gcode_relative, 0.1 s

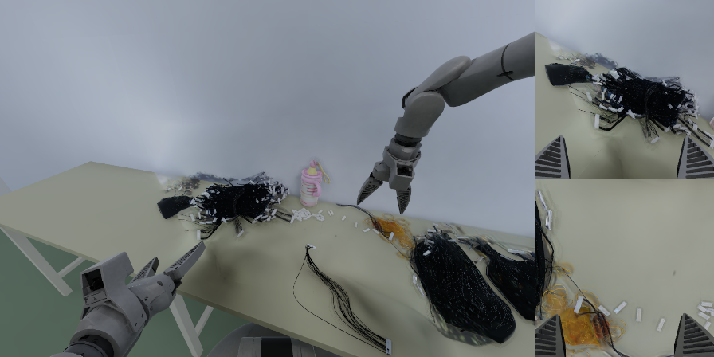R 406 -349 177, 14 -5 -99, 37 93 0, 119. L 214 250 176, 93 -2 -36, 11 -94 33, 119. Base. Camera -118 25 589, 86 0 -50, 0 -100 0

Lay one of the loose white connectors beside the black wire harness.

M100 (base) 5.1 0.2 0.2
